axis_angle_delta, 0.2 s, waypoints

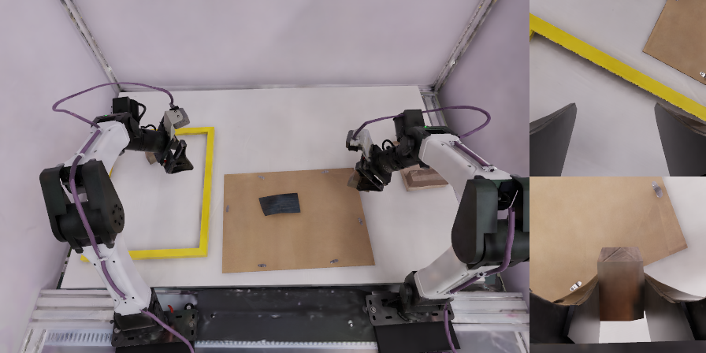R 320 -245 91, 21 60 -78, 91 -40 -6, 39. L 438 242 104, 27 -71 -64, -90 -43 9, 82. Camera -98 30 856, 51 -1 -86, -7 -100 -3

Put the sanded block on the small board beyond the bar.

right position: 3.5 -7.3 2.0; rotation: -0.05 -0.09 -1.00 21.6; gripper: 0.0
left position: 3.5 6.8 0.0; rotation: 0.88 0.40 0.24 3.3; gripper: 8.2
